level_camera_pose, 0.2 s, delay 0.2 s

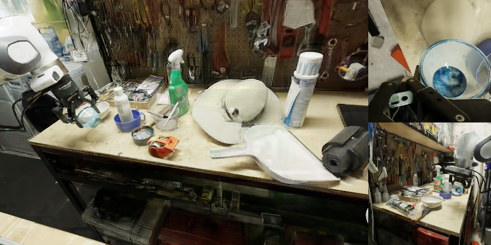R -370 352 579, 26 96 6, 50 -19 84, 78. Camera 447, -4 56 83, 100 8 0
R407588395526596506550481584078

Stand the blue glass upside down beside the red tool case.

R394590396551585491544483588037
